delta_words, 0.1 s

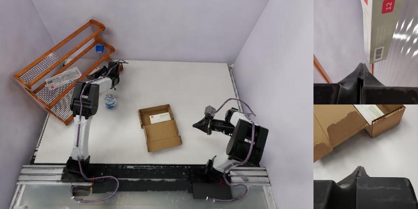R 238 883 417, -91 29 30, 31 0 95, 0. L -358 897 731, -78 34 53, 27 94 -21, 0. Camera 969, 4 85 52, 100 -5 0

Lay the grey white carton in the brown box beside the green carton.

R right 0 tipaway 0 L left 10 away 9 tipaway 0
